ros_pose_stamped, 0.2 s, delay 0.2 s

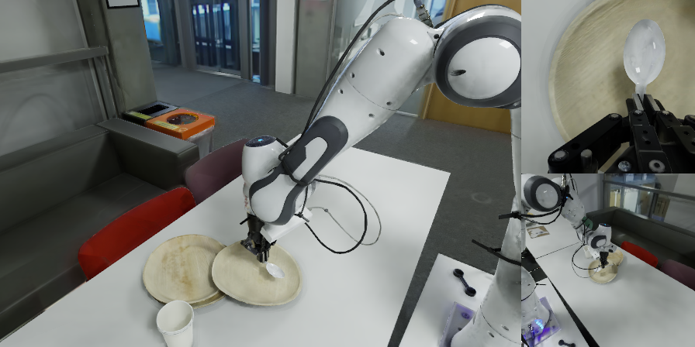R 523 85 82, -4 0 -100, 20 98 0, 8. Camera 131 591 727, 53 -67 -51, -78 -62 0
pose: {position: {x: 0.5232, y: 0.0846, z: 0.0819}, orientation: {x: -0.098, y: -0.995, z: 0.000, w: 0.022}}
gripper: {position: 0.0081}

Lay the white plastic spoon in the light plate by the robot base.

pose: {position: {x: 0.5309, y: 0.0960, z: 0.0495}, orientation: {x: -0.088, y: -0.996, z: -0.014, w: 0.014}}
gripper: {position: 0.0000}
